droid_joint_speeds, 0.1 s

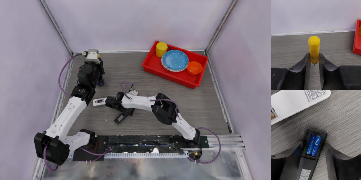R joints 67 133 107 -69 30 98, 212 74 19, 43 -25 -87, -48 -88 1, 45. L joints -18 63 54 5 -14 0, 381 224 318, 99 -7 -7, -7 -100 -1, 15. Camera -166 16 953, 49 1 -87, -1 -100 -2

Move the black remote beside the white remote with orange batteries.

[0.00, -0.01, 0.09, -0.11, 0.01, 0.00, 0.72, 0.00, 0.00, 0.00, 0.00, 0.00, 0.00, 1.00]
